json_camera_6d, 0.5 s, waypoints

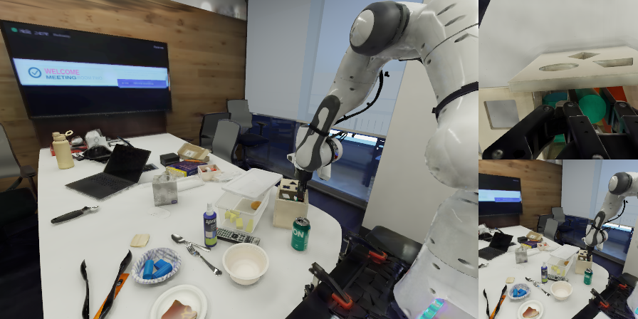R 279 177 958, 4 90 44, -38 42 -83, 28. Camera 609, 3 -94 -34
{"arm": {"position": [0.279, 0.177, 0.958], "rotation": [0.926, 0.136, -0.352, -0.376, 0.422, -0.825], "gripper": 0.028}}

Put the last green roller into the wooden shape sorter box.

{"arm": {"position": [0.279, 0.189, 0.965], "rotation": [0.919, 0.153, -0.364, -0.393, 0.440, -0.807], "gripper": 0.001}}
